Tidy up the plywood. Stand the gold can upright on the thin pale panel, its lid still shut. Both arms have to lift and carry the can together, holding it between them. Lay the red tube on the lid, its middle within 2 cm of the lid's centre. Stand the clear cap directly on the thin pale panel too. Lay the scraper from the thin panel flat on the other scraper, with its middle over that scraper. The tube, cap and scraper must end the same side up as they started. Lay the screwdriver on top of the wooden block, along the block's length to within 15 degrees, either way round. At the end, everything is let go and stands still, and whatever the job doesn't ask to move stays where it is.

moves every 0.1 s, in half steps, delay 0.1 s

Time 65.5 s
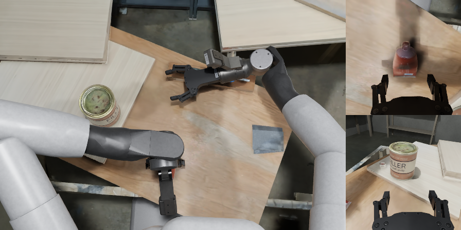C573 R496729344404520483481492598072e588687288 L495748289500600503400500492071e425644289

Le508488501
hold
hold
hold
hold
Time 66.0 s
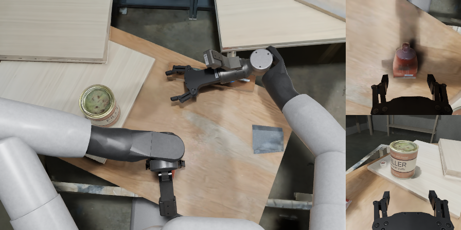C573 R496730344404521482480492598072e588687288 L495749288500600503400500493071e426643289

hold
hold
hold
L502516500500502500500
L504530498500504500500
L502542496
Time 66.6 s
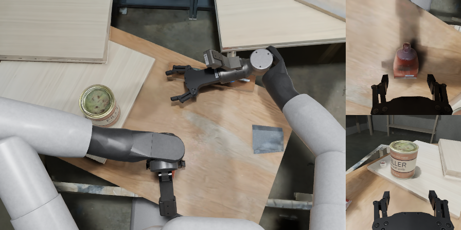C573 R497730344404521482480492598072e588686289 L496751289500600504400501494071e426644289

L502548498498502502500
L500540498
L498530498
L498516500500500500460
L500506498500500500460
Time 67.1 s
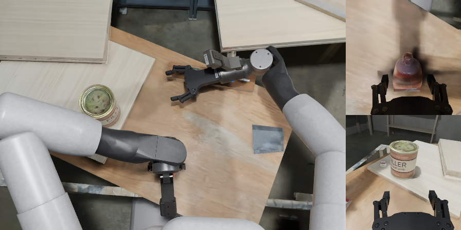C573 R497730344404521482480492598072e588686289 L496759288500600503400500495065e430648292

L502500500500500500460
L500500500498500500460
L500500498498500500460
L500500500500500500460
L500486500
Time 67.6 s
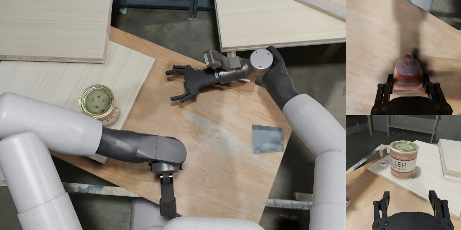C573 R497730344404521482480492598072e588686289 L496760288500600503400500495052e430648292

L500470500
L502454502
L502444502
L502464504
L502488506
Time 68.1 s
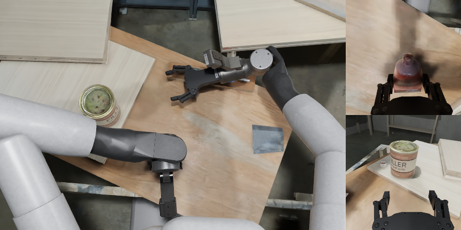C573 R497730344404521482480492598072e588686289 L496751288499600503400499495052e428644290

hold
hold
L491486519
L484472535
L476452564
L471438580502496500490
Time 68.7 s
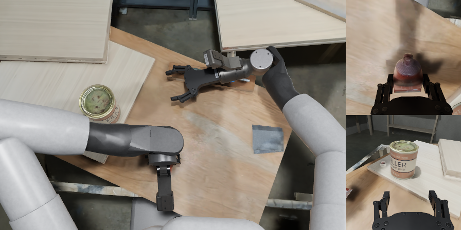C573 R497730344404521482480492598072e588686289 L494747292499600502400499496052e424641288

L466430594504494498490e474460466
L464430595e482458469
L452434593
L444438588502496500490
L442452568
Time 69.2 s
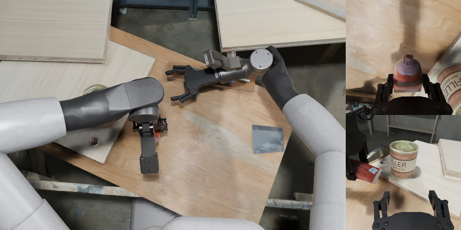C573 R497730344404521482480492598072e588686289 L484731314500600503400500495052e418634280

L443466552502494500490e484482477
L443472542e488482477
L460480531
L457488523
L441490520
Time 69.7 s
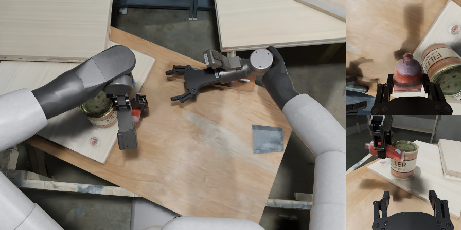C573 R497730344404521482480492598072e588686289 L472723325500600503400500492052e414631275

L430488525
L453492517
L453494515500496500490
L447492516
L445492518
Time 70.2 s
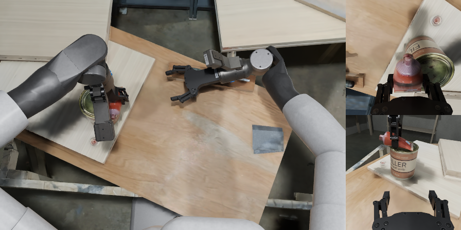C573 R497730344404521482480492598072e588686289 L459722329499600503400500492052e408633271

L457494513
L470496508
L478506505
L482514505
L486516503
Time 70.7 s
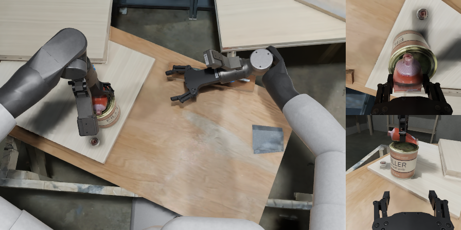C573 R497730344404521482480492598072e588686289 L449721332499600504400499491052e404635268

L488514503
L488512503
L492508501
L496510498
L498512500
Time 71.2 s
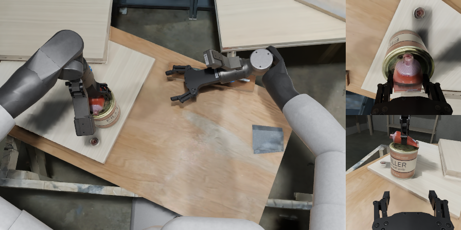C573 R497730344404521482480492598072e588686289 L446724333499600503400500491052e403637268

L500514498
L500508498500498500521
L500502498500498500521
L498500500500500500517
hold
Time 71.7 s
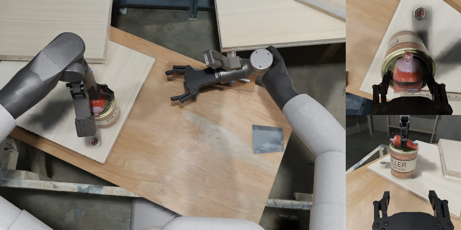C573 R497730344404521482480492598072e588686289 L446726333499600504400499491070e403638268

hold
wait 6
L500482500
L500462498
L500444502
L500436502
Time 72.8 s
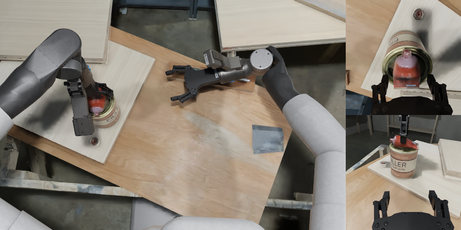C573 R497730344404521482480492598072e588686289 L446721332500600503400500491071e403636267

L502446502
L502458504
L500478502
L500492502
hold
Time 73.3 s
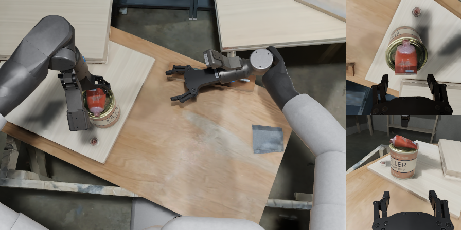C573 R497730344404521482480492598072e588686289 L446711332500600504400500491071e404632265

hold
hold
hold
hold
hold
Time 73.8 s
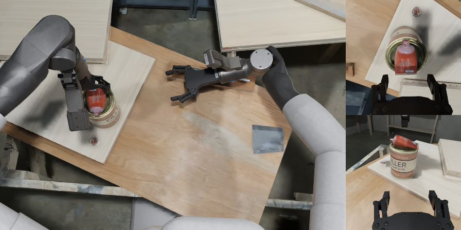C573 R497730344404521482480492598072e588686289 L446711332499600504400500491071e404632265

hold
hold
hold
hold
hold
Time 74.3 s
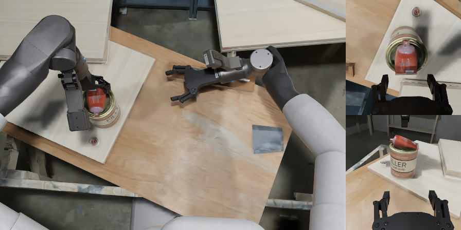C573 R497730344404521482480492598072e588686289 L446711332499600504400500491071e404632265

hold
hold
hold
hold
hold
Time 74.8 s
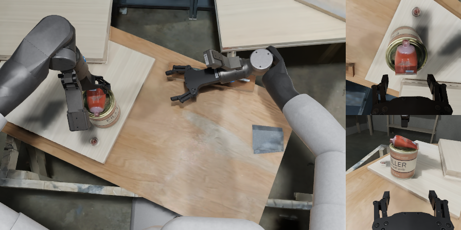C573 R497730344404521482480492598072e588686289 L446711332499600504400500491071e404632265

done
